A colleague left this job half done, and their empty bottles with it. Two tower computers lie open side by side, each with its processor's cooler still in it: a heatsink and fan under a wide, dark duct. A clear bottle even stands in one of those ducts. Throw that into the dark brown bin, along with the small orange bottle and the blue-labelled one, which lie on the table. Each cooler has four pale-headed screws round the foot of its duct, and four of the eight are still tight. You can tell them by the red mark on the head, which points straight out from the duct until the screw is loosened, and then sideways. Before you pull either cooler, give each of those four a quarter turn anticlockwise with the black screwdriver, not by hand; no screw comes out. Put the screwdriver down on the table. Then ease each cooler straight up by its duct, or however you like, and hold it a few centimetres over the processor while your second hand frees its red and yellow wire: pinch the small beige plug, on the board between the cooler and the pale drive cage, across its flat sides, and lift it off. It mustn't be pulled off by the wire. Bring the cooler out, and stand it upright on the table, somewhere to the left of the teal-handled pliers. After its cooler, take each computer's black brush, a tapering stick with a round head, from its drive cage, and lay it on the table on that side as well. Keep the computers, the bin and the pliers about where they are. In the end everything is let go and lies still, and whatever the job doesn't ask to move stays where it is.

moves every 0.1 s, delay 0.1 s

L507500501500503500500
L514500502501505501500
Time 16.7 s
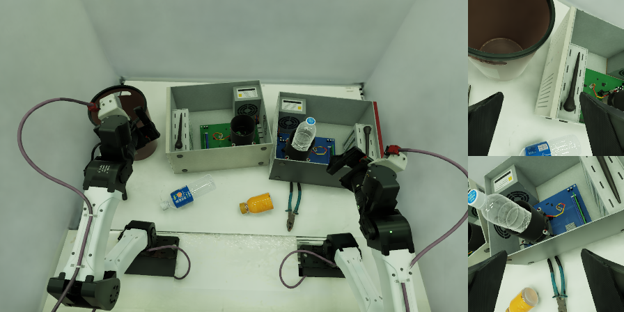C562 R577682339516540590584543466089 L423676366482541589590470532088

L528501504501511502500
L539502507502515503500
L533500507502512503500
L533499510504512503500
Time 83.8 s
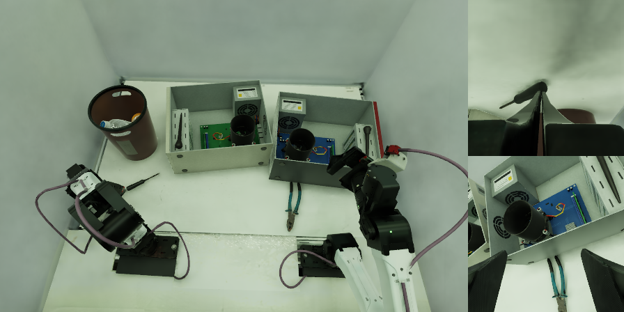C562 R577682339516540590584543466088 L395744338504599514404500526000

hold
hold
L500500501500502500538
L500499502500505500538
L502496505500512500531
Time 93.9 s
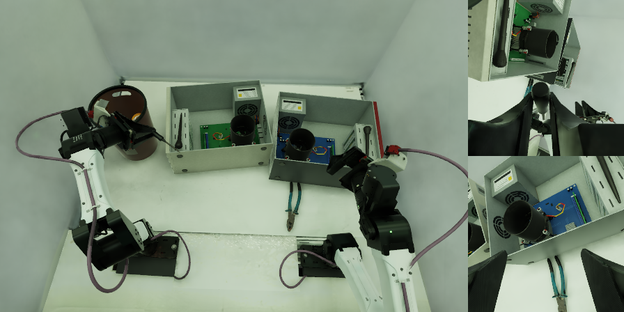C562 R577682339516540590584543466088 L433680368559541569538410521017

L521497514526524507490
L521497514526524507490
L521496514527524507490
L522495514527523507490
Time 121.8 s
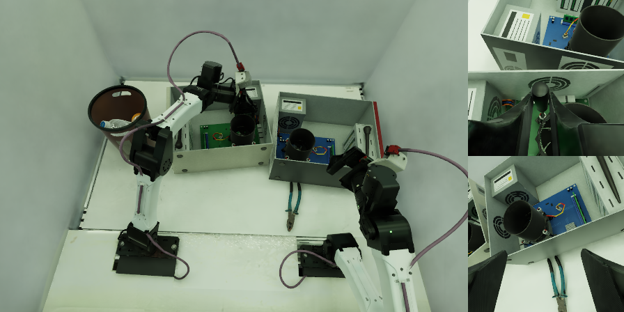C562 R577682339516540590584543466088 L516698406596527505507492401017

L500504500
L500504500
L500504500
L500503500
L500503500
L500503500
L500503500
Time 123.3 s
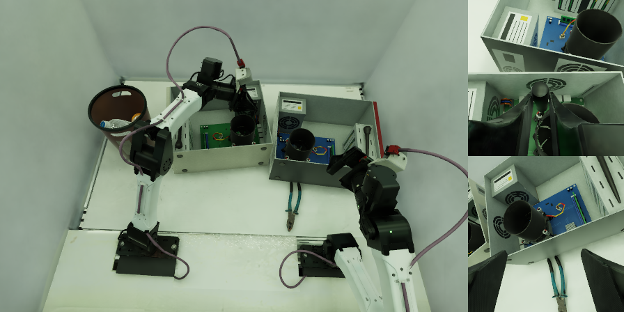C562 R577682339516540590584543466088 L516694406596529504507490401017

L504486502503499499490
L503492502503499499490
L504498503503499499490
L504500504504499499490
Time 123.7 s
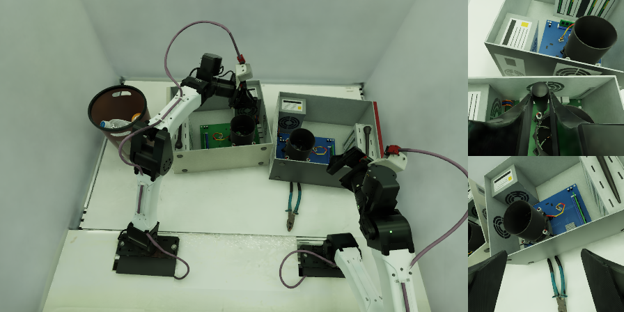C562 R577682339516540590584543466088 L516691406596529504507490401017

L504502503504499499490
L504505504504499499490
L503508504504499499490
L503509504504499499490
L503506504504499499490
L504503503504499498490
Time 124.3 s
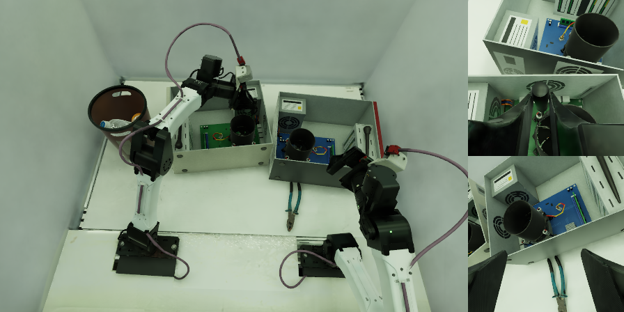C562 R577682339516540590584543466088 L516693406596529504507489401017

L504501503504499498490
L504501503504499498490
L504498503504500499490
L504497503504500499490
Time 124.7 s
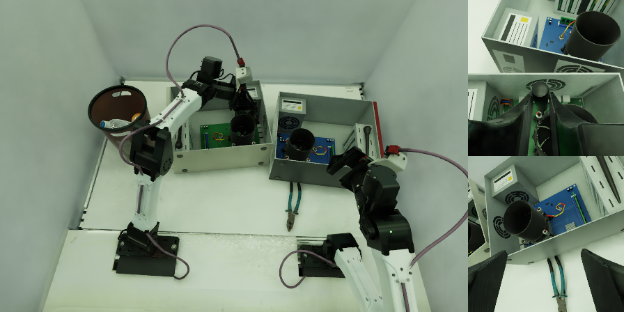C562 R577682339516540590584543466088 L516694406596529504507489401017

L503497504504500499490
L503497504504499499490
L502497503504500499490
L502499502
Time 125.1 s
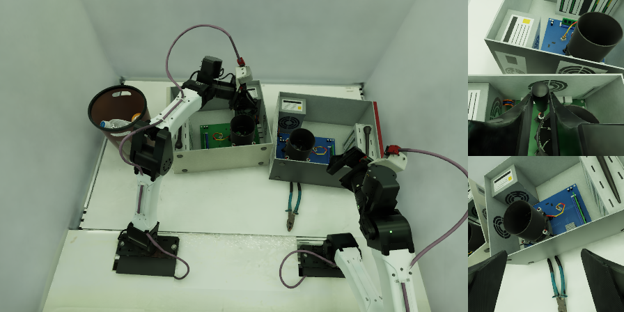C562 R577682339516540590584543466088 L516694407596528505508491401017

L501498500
hold
hold
hold
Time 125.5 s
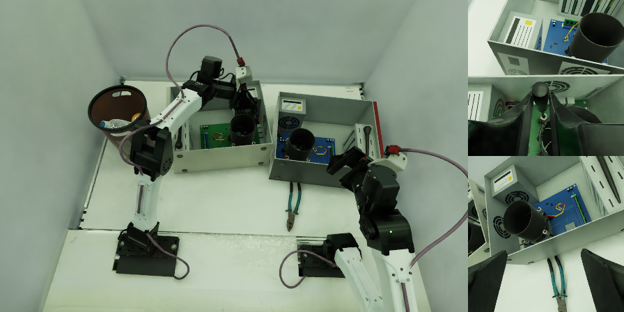C562 R577682339516540590584543466088 L516694407596528505508492401017

L501502498
L501505497
L501506497
L500506498
L500502500
hold
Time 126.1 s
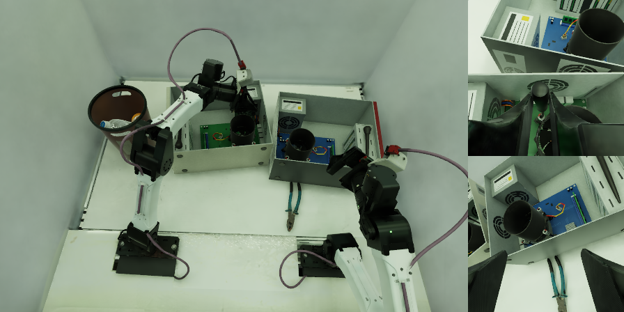C562 R577682339516540590584543466088 L517697406596528505507491401017

hold
hold
hold
hold
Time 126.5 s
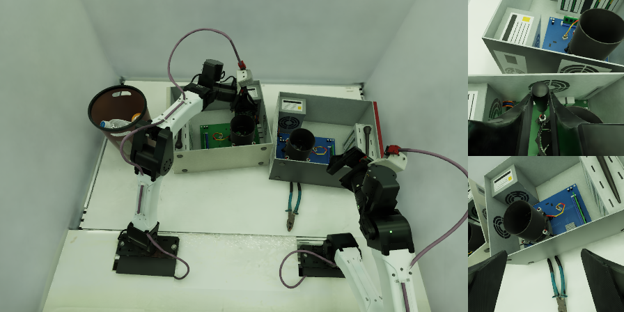C562 R577682339516540590584543466088 L517697407596528505507492401017

L499499499
L499498500
L499497500
L499496500
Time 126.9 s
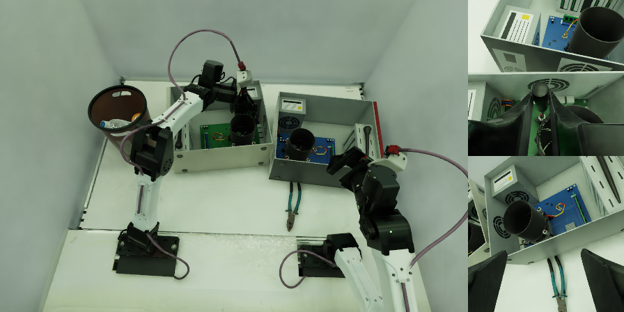C562 R577682339516540590584543466088 L517698406596528505508491401017

L499496500
L499496500
L499496500
L499496500
L499496500
L499497501
L499499501
L499501500
L500502500
L500504499
L500504499500500500490
L499505499499499500490
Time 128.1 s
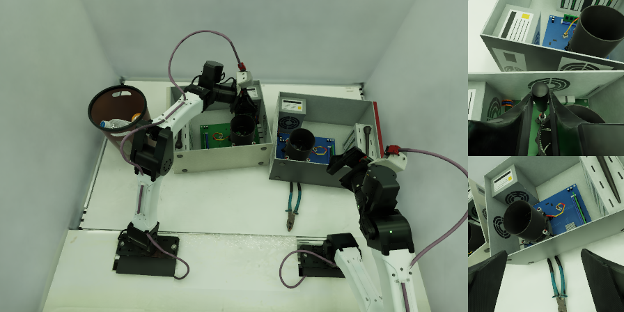C562 R577682339516540590584543466088 L517699406596528505507492401017

L499504499
L499503499
L500502499
L500502499
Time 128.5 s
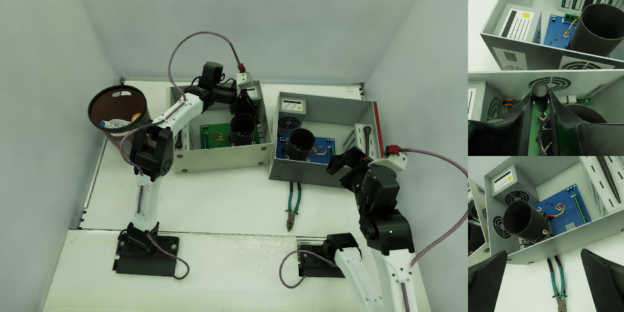C562 R577682339516540590584543466088 L517699406596528505508493401017

L500502499
L500502500
L500502500
L500502499
L500502499
hold
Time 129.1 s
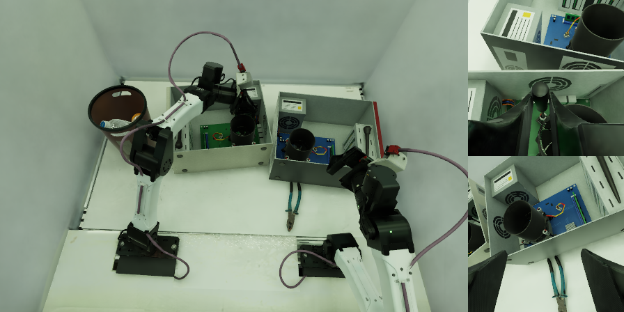C562 R577682339516540590584543466088 L517699407596528506508493401017

hold
L500502499
L500502499
L499506499499497500490
L499510500498493500490
L499509501499485501490
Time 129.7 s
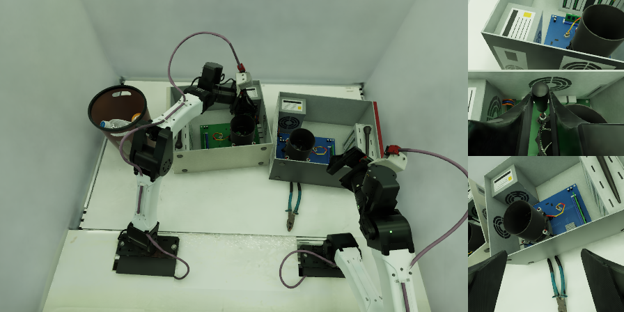C562 R577682339516540590584543466088 L516699406596527507509493401017

L499509503498478502490
L500509504498474503490
L500509506497471502490
L499509507497470502490
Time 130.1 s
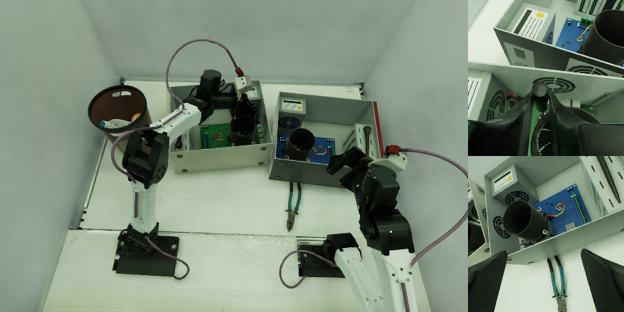C562 R577682339516540590584543466088 L516699406593527524526496404017

L499509507497470502490
L499509506497470502490
L499509507498469502490
L498509506498469501490
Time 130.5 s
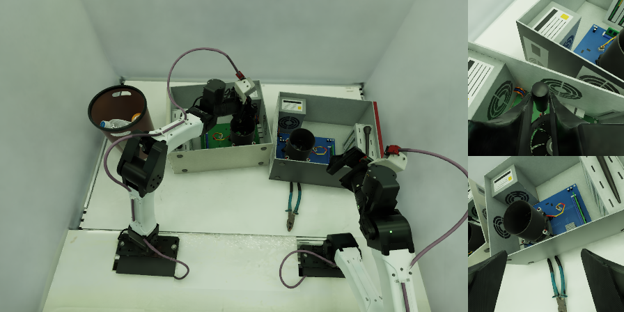C562 R577682339516540590584543466088 L516699406583527548551497414017

L498509506499469501490
L498509506500469501490
L498509506500469501490
L497509506500469501490
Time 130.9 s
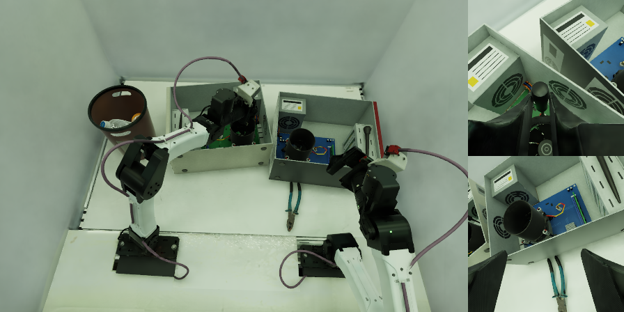C562 R577682339516540590584543466088 L516699407566528569572499431017

L496509506501469501490
L496509506501469501490
L496510506501469501490
L497511507501469502490
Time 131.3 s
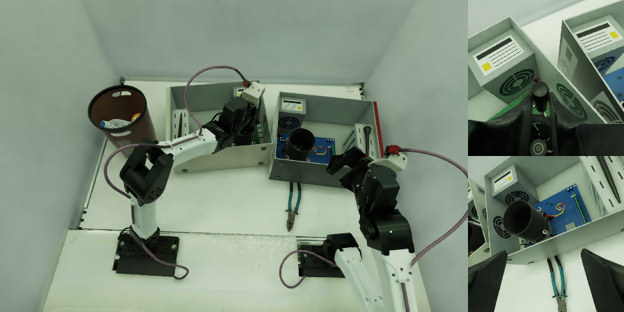C562 R577682339516540590584543466088 L515699406545526585588502453017

L497511508501469502490
L497511508501469503490
L496509507501469503490
L496509507501468503490
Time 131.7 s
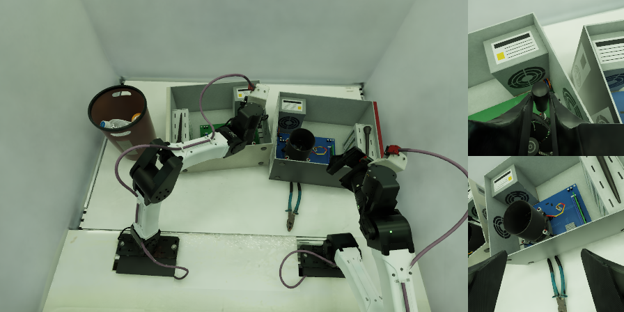C562 R577682339516540590584543466088 L515699406521525594597504477017

L495509506501468503490
L494509506501472502490
L494509505501475502490
L494509505501483501490
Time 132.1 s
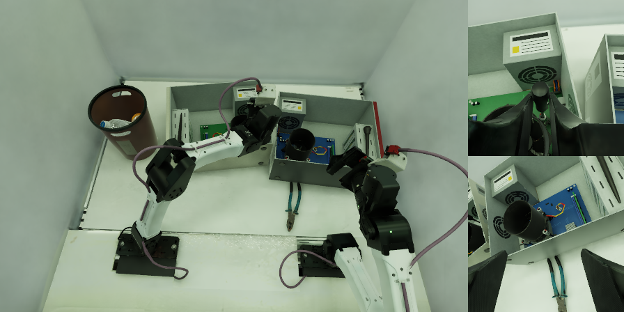C562 R577682339516540590584543466088 L515699407496524597600507502017

L495509505501488501490
L495509504501492501490
L497509504501494502490
L498502505501495502490
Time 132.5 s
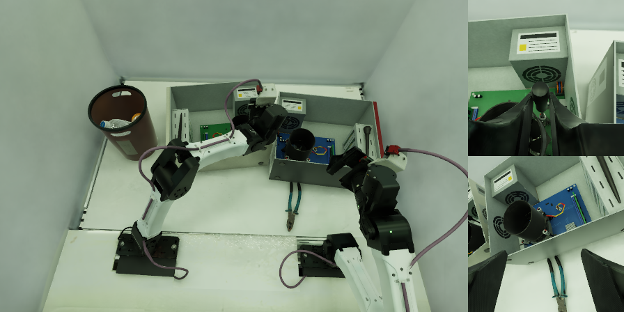C562 R577682339516540590584543466088 L515699407489524596599505510017

L498496505502495501490
L499488505502495501490
L500480505502496501490
L501465506501497501490
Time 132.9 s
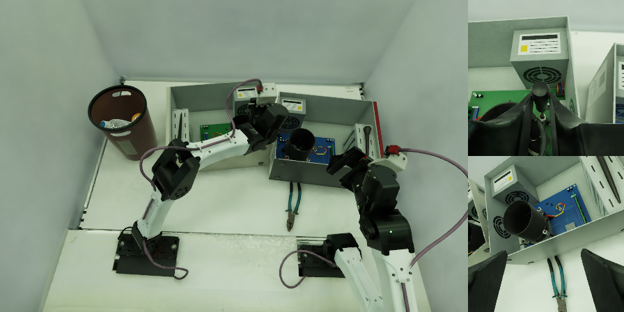C562 R577682339516540590584543466088 L515697407487523596599505512017

L501455507500497502490
L501448506500497503490
L501448504500498505490
L497473501499498507490
